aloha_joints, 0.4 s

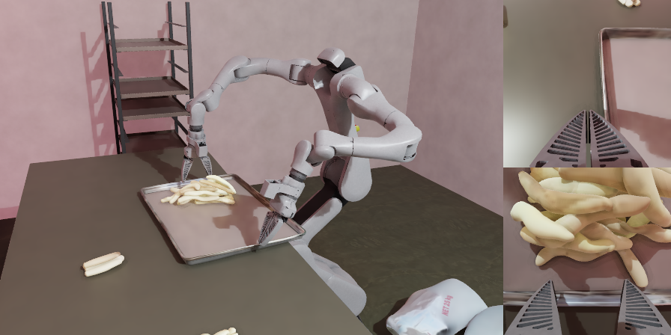R joints 28 -46 -119 -96 19 -41 63, 529 -254 50, 1 -8 -100, 100 9 0, 119. L joints 97 71 -22 -120 -113 54 48, 457 406 59, 49 4 -87, 9 -100 0, 3. Camera 954 1695 827, -31 -89 -34, -94 33 0
[1.696, 1.244, -0.391, -2.092, -1.973, 0.935, 0.835, 0.03, 0.494, -0.807, -2.079, -1.678, 0.328, -0.710, 1.092, 0.99]

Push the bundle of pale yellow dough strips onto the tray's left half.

[1.687, 1.248, -0.369, -2.091, -1.964, 0.919, 0.829, 0.03, 0.491, -0.806, -2.081, -1.668, 0.331, -0.698, 1.085, 0.99]
